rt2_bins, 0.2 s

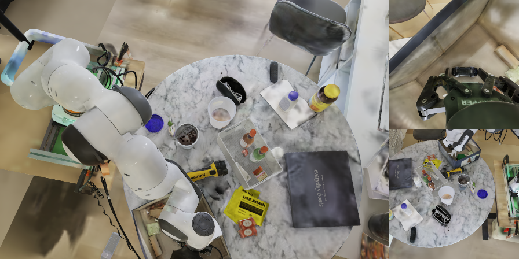R 511 -451 16, -6 -33 -94, -99 17 0, 88. Camera 498 -303 1166, -5 28 -96, 98 19 0

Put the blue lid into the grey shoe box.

0 128 129 136 128 128 128 0
